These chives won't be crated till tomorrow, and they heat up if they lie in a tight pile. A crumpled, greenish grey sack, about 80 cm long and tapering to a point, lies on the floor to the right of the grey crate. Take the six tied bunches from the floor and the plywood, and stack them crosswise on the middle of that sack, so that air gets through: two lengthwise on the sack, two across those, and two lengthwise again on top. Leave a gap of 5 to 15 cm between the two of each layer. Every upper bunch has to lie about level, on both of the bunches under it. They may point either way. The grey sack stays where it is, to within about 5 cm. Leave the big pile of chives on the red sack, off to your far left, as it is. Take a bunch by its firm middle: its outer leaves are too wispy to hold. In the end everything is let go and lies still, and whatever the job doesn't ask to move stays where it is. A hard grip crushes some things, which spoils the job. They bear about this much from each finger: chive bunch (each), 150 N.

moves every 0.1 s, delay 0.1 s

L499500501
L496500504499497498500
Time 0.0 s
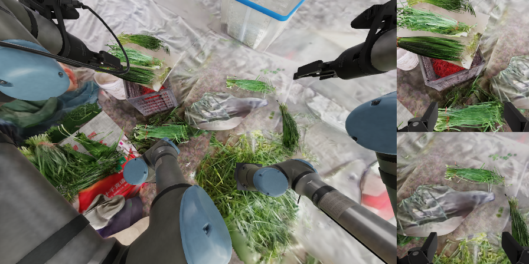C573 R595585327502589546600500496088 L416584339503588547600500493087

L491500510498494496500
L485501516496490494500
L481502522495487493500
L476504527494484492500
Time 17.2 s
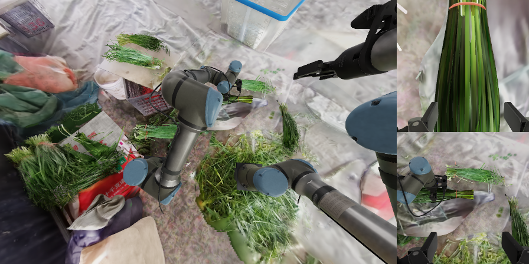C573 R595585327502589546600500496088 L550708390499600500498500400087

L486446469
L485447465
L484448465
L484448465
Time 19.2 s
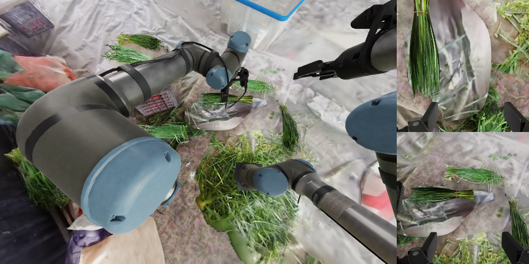C573 R595585327502589546600500496088 L531647350500600500499500400087

L431538528
L411547530
L393555524
L381559514
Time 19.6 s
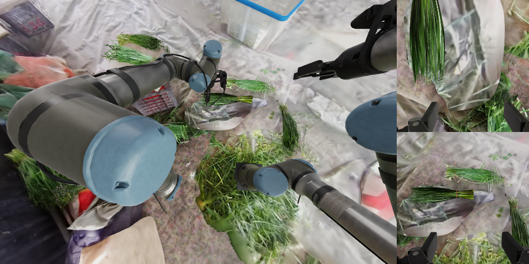C573 R595585327502589546600500496088 L505662360500600500499500400087

L373561499
L372559481
L378555463500499499500
L389550448
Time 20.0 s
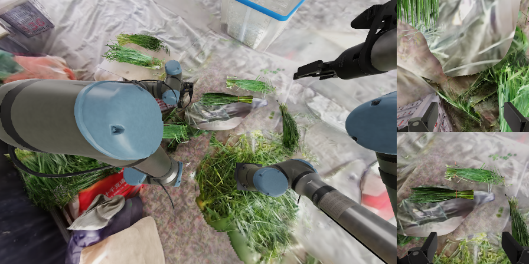C573 R595585327502589546600500496088 L466682360500600500499500400087

L406543438
L424535433
L441527433
L457520438
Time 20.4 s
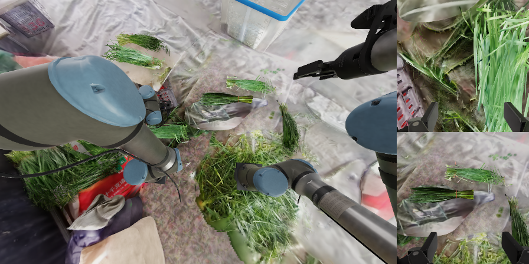C573 R595585327502589546600500496088 L430699340501600500500500400087

L472514447
L483508460
L491504475
L496501489
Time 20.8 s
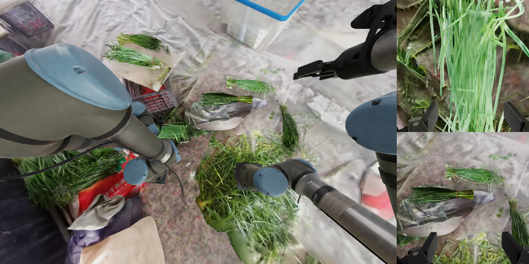C573 R595585327502589546600500496088 L418705320501600500500500400087

L499500498
hold
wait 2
L501505501500498501500
L503511502500496501500
